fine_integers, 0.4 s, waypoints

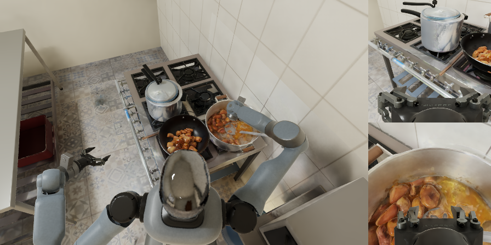R 668 -313 140, 45 -22 -87, -44 -90 -1, 64. L 303 459 239, 76 -30 -58, -37 -93 -1, 103. Camera -139 0 1210, 57 2 -82, 7 -100 2
66757,-31293,14004,28543,-6704,7644,6438,30250,45883,23851,25987,-5085,13493,10320

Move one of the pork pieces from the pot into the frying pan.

69052,-31332,11223,28409,-6959,7477,6397,30250,45883,23851,25987,-5085,13493,10320
